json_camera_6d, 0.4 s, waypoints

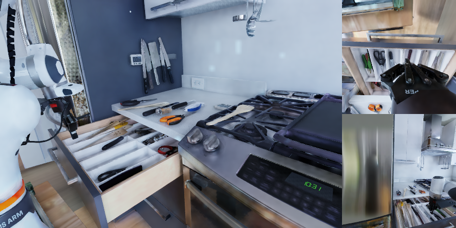R -387 87 750, 14 91 38, -67 -20 72, 0. Camera 318, -6 -94 -34
{"arm": {"position": [-0.387, 0.087, 0.750], "rotation": [-0.731, 0.357, -0.582, -0.667, -0.196, 0.718], "gripper": 0.000}}

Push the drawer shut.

{"arm": {"position": [-0.521, 0.118, 0.729], "rotation": [-0.739, 0.344, -0.579, -0.661, -0.208, 0.721], "gripper": 0.000}}
